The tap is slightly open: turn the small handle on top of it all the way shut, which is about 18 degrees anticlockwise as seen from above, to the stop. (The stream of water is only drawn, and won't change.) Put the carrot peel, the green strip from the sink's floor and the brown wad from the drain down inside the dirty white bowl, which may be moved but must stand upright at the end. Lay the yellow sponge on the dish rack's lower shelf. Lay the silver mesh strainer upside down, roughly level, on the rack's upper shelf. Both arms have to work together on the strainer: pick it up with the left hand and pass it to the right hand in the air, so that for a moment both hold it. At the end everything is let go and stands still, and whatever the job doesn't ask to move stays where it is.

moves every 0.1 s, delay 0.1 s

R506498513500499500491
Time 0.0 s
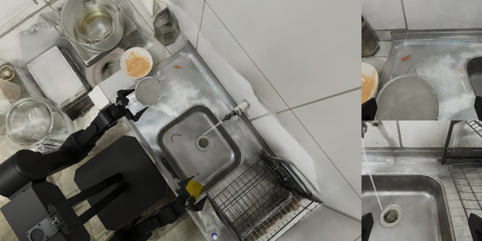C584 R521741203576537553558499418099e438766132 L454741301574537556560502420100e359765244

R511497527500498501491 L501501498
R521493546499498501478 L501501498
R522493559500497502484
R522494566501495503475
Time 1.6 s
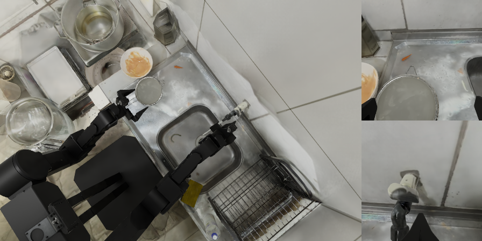C584 R559730274570540559564500423000e483735184 L454741301574537556560502420100e359765244

R498509509498499502500
R493504507
R493501507
R493501507
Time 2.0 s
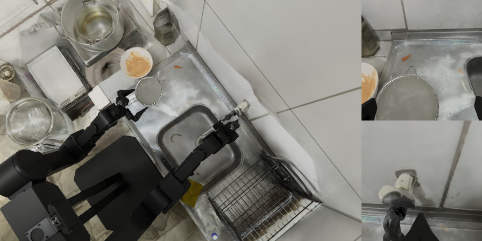C584 R561733275570542557564499423000e485732186 L454741301574537556560502420100e359765244

R493501507
R494501506
R497501503
R499501501
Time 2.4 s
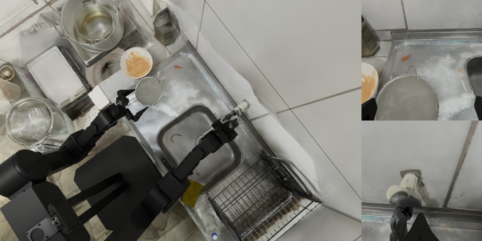C584 R560733276570542558564500424000e484732186 L454741301574537556560502420100e359765244

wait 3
R503502505
R506504509
R506502510
R506498507
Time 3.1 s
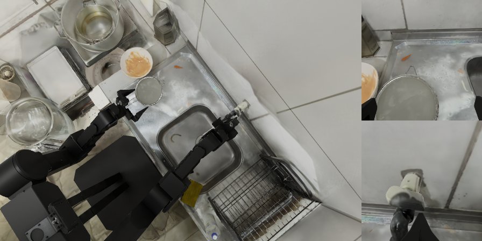C584 R561735279569542558565499424000e485730187 L454741301574537556560502420100e359765244

R505497504
R505498503e509490499
R504498504e509490499
R506498502498499498500
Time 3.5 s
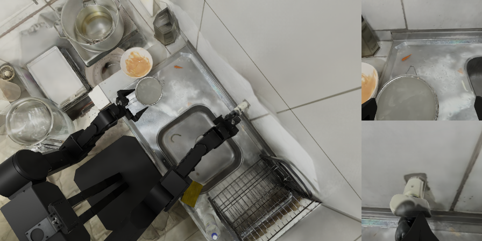C584 R561734281569543559564502423000e486727189 L454741301574537556560502420100e359765244

R506498500
R506498500
R506498499
R507499499
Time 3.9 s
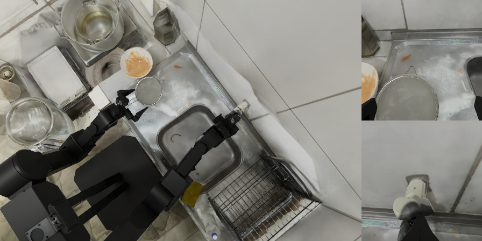C584 R561734282569543559565501424000e487727189 L454741301574537556560502420100e359765244

R507499499
R507499499
R506499499
R507499499
R507499499
R507498499
R506498499
R506499499
R506499499
R507498499
R507499499
R495497489
R484496479
R473494462501498497514
R471501446500497497509
R474502438500496497520
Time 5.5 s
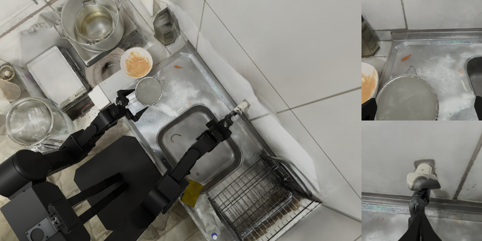C584 R552736275565546561567502426005e483736182 L454741301574537556560502420100e359765244

R473497440502495496512
R472496442502494496521e489527438
R472501439501494497514e487523436
R474503438499494497521
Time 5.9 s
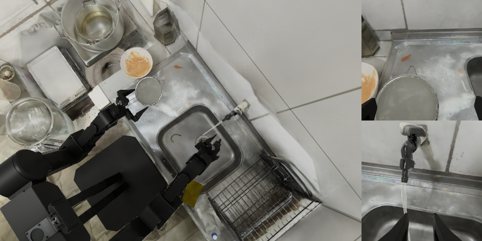C584 R539740254559546566574502432028e476750160 L454741301574537556560502420100e359765244

R471503440500495498514
R473501438500495497521
R474502436500495498515
R475503436499496498521
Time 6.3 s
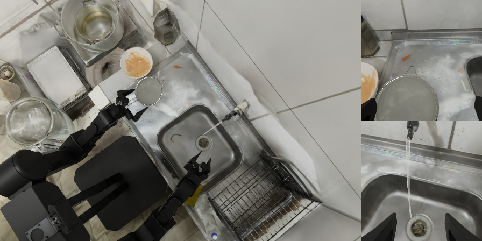C584 R526745234551548572581502441053e469756137 L454741301574537556560502420100e359765244

R473503438499495498514
R472503439499494497521
R473505438498495497514
R476509438497496498518
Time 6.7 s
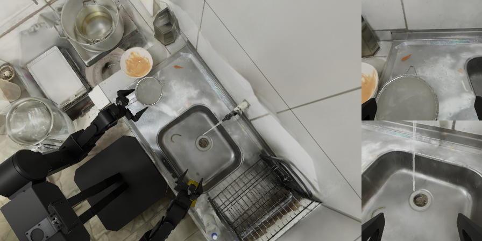C584 R513749212543549576586502449078e458754111 L454741301574537556560502420100e359765244

R478512439498496498512
R485518439498497498512
R490525439496498498507
R498531442496499498505
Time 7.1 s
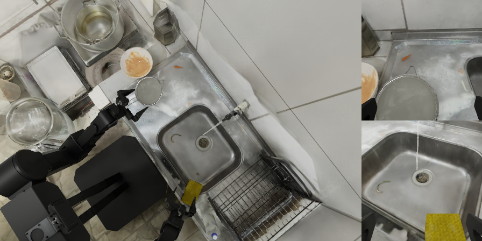C584 R504756190538548579590502456096e446744087 L454741301574537556560502420100e359765244

R506537443496501500500
R510534453496502500500
R510526463496502500500e491486487
R508512479497501499500
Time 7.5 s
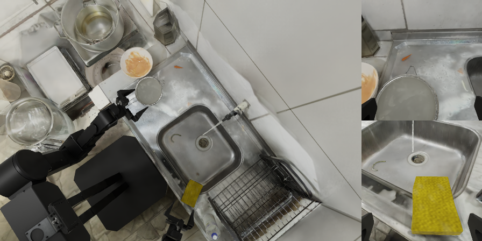C584 R503768174537548580590502457098e438734075 L454741301574537556560502420100e359765244

R508504488497502498500
R504498495498500498500
R503497496
R504497496
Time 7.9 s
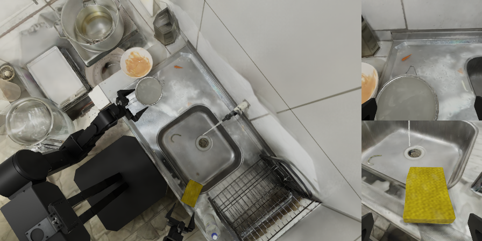C584 R504771171538549579590501456098e437734074 L454741301574537556560502420100e359765244

R504497496
R503497496
R502498497
hold
hold
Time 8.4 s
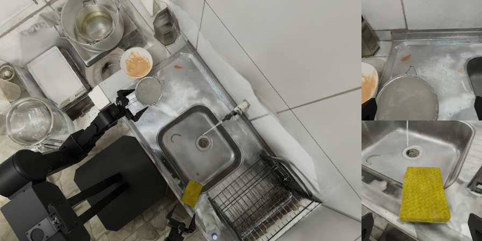C584 R505770170538549578590500456098e437733074 L454741301574537556560502420100e359765244

hold
R503509505
R506519510
R507527514500499501500
R508528518
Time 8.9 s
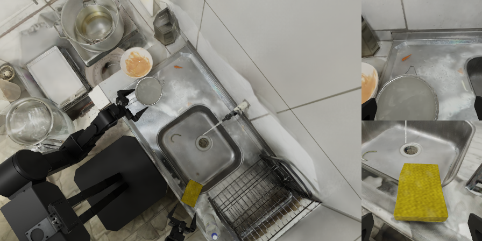C584 R506774170539550577590497457098e439734075 L454741301574537556560502420100e359765244

R506528517501500503500
R504527517501500503500
R501518512502499502495
R499509509502500502495
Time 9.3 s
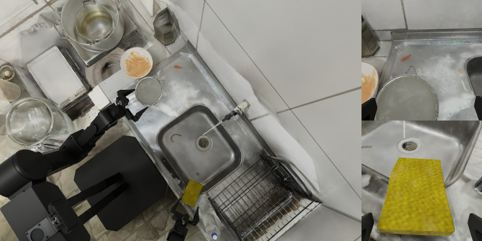C584 R510782174537550578591498458098e443739080 L454741301574537556560502420100e359765244

R498505506501500502490
R497502507501500501490
R498502507501500501490
R497502508502500501490
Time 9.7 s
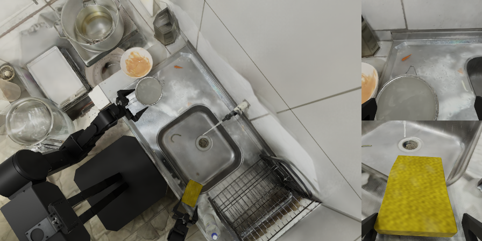C584 R510783175537551578591498458084e443739081 L454741301574537556560502420100e359765244

R498501506502500501490
R498502503500500501490
R500501501500500500490
R500500501501500500490
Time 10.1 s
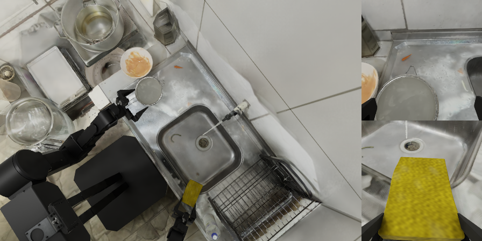C584 R509784176536550579591499458070e443740082 L454741301574537556560502420100e359765244

R500501500500500500490
R500501500500500500490
R500500500500500500495
R500501500500500500495
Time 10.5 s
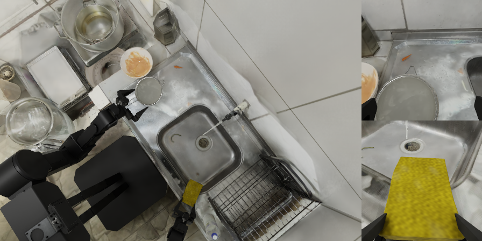C584 R509784176536550579591500458066e443740082 L454741301574537556560502420100e359765244

R500500500500500500495
R500500500500500500505
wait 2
R500487506
R499474512
R505464528502508498500
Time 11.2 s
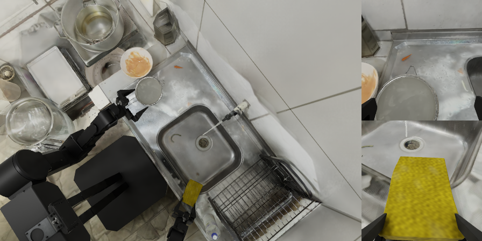C584 R509783176536552577591500458066e443742084 L454741301574537556560502420100e359765244

R511457542505515495500
R515460558509522494500
R517470560508526494500
R519478559509528496500
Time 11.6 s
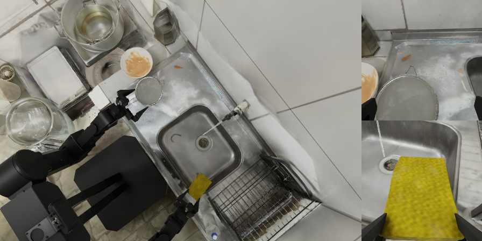C584 R517774190560549563574496433066e439754100 L454741301574537556560502420100e359765244

R521481554508528496500
R530490539505529497500
R534501529504529500500
R541508513502530500500
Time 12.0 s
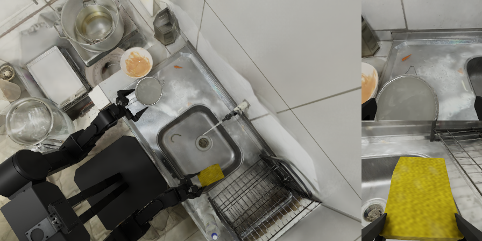C584 R528767207585539534538498407066e436766137 L454741301574537556560502420100e359765244

R546511504502531500500
R553515492501531501500e541486552
R555517489500530502500e553479545
R553515487497522501500
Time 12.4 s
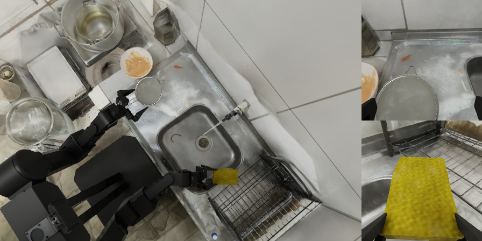C584 R546768208593536494493502400066e445763163 L454741301574537556560502420100e359765244

R550515483498517503500
R545517475499515504500
R545516474499513503500e546475506
R540511473498509502500e541478498
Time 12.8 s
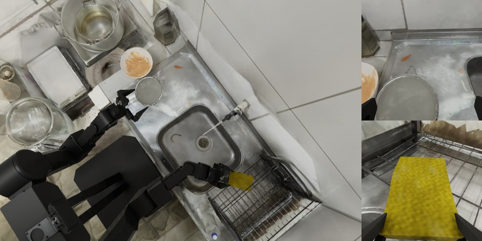C584 R564771206589537474471502404066e463754175 L454741301574537556560502420100e359765244

R534508473496506501500
R523511479499504501500
R519514483500503503500
R513508482500503501500
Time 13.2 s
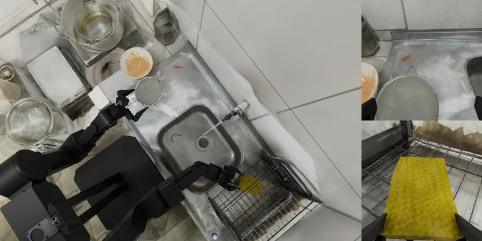C584 R575773201588536468466500406066e474747176 L454741301574537556560502420100e359765244

R508504482
R503505484
R503504486
R503503486
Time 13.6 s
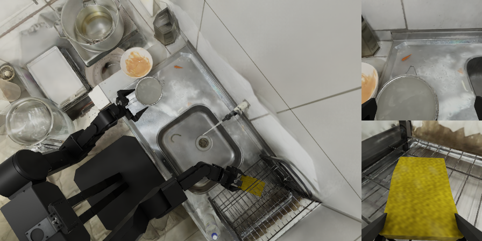C584 R577773201587536468465500406066e476745176 L454741301574537556560502420100e359765244

R503504486
R503501488
R501502493
R500501497
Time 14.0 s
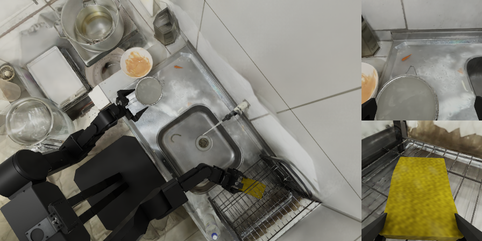C584 R578773198587536466464500407066e477745175 L454741301574537556560502420100e359765244

R499502498
R499501499
R500501499
hold
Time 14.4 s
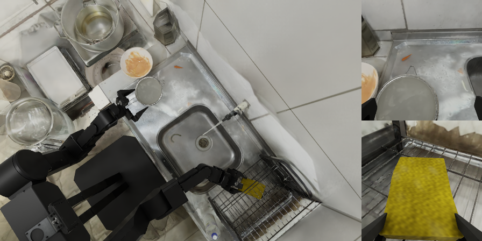C584 R578774197587537466463500407066e476745175 L454741301574537556560502420100e359765244

hold
hold
R500499500500500500530
R500500500500500500530
R500500500499500500521
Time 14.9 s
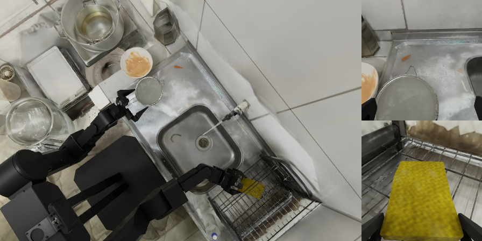C584 R578774197586537466463500407083e476746175 L454741301574537556560502420100e359765244

hold
hold
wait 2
R488497506
R475495511
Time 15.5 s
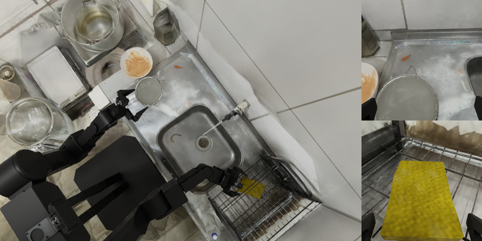C584 R578774197586538465463500407095e475746175 L454741301574537556560502420100e359765244

R460491520501495499500
R450490532502489499500
R445482532502479498500
R445476528503472498500e464530448
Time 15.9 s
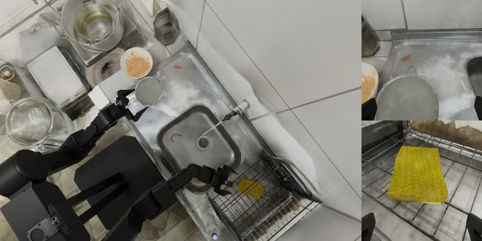C584 R564774201588540473471497404095e465754169 L454741301574537556560502420100e359765244

R451468513503470496493e476523432
R464464500501469495493
R467463494502470496489
R465466498502469497493
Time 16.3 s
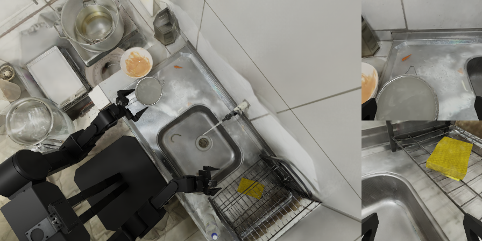C584 R546767206590542512514498401087e455762145 L454741301574537556560502420100e360765244

R463469497501468498490 L507512501496496502483
R464470496501469498494 L514524501492492504483
R465471495500469498490 L525538498488491505470
R465473494500469499493 L531540498487490506479
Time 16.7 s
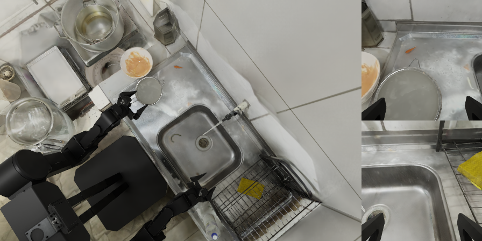C584 R532758206574542553558500419075e457758119 L455747302567543560567499425075e364766241

R473477491500476498492 L527536499488491506476
R480480491500481498500 L524529497490494504489e525498502
R486489498501489500500 L514517498495497502494e511498507
R497494497 L509507498
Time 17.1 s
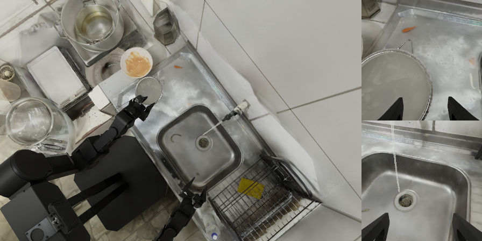C584 R521751205551543574582500443065e462749102 L463759301557556560576493435045e375766237

R498498500 L502501502
R497498500 L502500503
R497499500 L502500503
R497498500 L502500503
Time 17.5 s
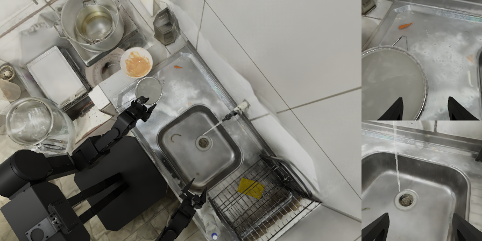C584 R521751205551543575583500444065e462747101 L464760301557557559575493435045e376766238

R498498501 L501499502
R499498501 L500499502
hold
hold
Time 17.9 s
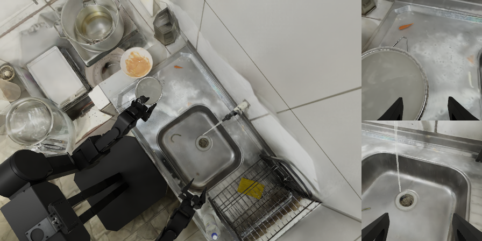C584 R521750204551542575583500444065e462747101 L464760301557557560575493435045e376766238

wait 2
L506510504502500499500
L511519508504500498500
L513531509502500499500
L513534509501501498500e497498512
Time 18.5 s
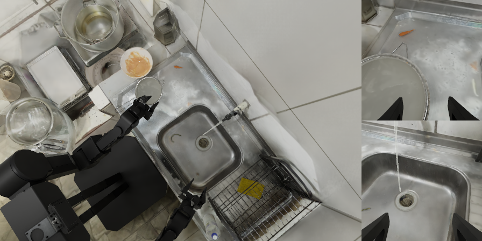C584 R521750204551542575583500444065e462747100 L467763304558551563575495434045e376766239

L510531509e497498515
L506526509
L507521506
L508519504
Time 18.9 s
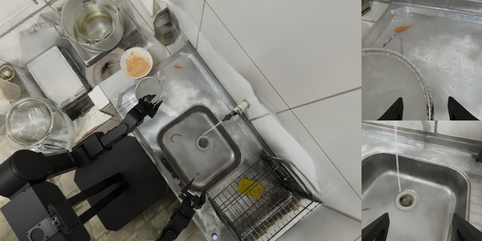C584 R521750204551542575583500444065e462747100 L471773308559549564575495434045e375765243

L504513502499500501492
L501507500499500500492e499499504
L500501499500500499485e498499503
L500500499500500500485
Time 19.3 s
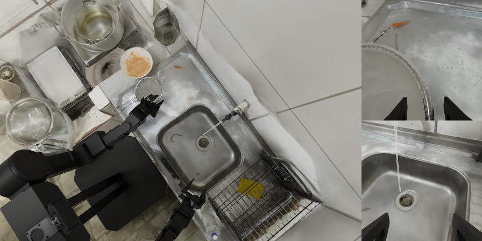C584 R521750204551542575583500444065e462747101 L473777309559550563575495434034e376765244

L500501499499500500485
L501501498499500500486
L500500499500500500488
L500500499500500500490
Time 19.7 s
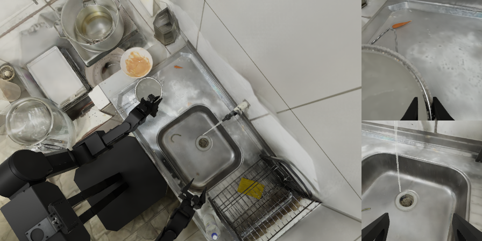C584 R521750205551542575583500444065e462747101 L473777309559550563575495434015e376765245

L500500499500500500494
L500500499500500500495
L500500499500500500495
hold
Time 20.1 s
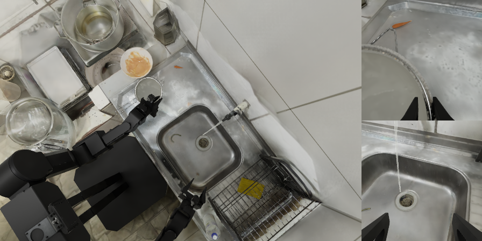C584 R521750205551542575583500444065e462747101 L473777309559550563575495434015e376765245

hold
hold
L500485499
L500470499
L504451500497501494490
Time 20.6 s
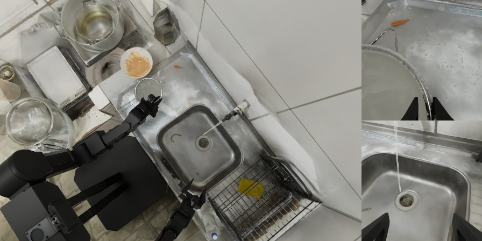C584 R521750205551542575583500444065e462747101 L472776308558552562575495434014e377765245

L509435502494502489490
L514436504487503481492
L515446505481504476495e515495512
L511464505479503479493e512496509
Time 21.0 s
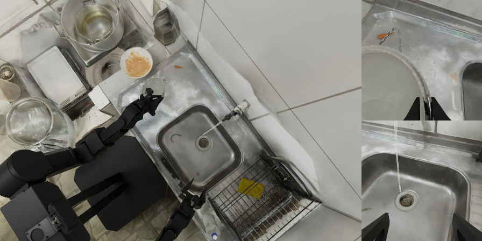C584 R521750205551542575583500444065e462747101 L477759306570553548568470433011e381764248

L512471503479504479495
L511472505478503479495
L513475503477503479491
L517478499476505479491
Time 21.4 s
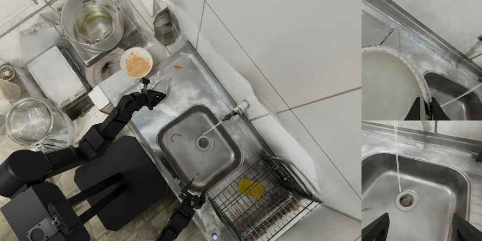C584 R521750205551542575583500444065e462748101 L482749306587542526549432446011e385762250

L516483499476505480491e515496501
R490499510503500503500 L515484501476504480491e513496503
R480498521507500506500 L514485503477505482491
R463495536512498510500 L514483504475505481491
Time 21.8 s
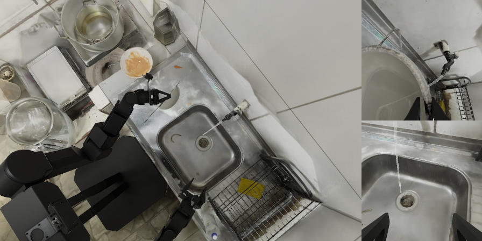C584 R520750206551541575582503443065e460749103 L488741304598519506520406471010e392761249

R454495544514497512500 L517482500475505480491
R449495549516496513500 L518483497475505480491e519494496
R449496548516496513500 L517485499474506481491e516494498
R449496547515496513500 L516487500476506483491
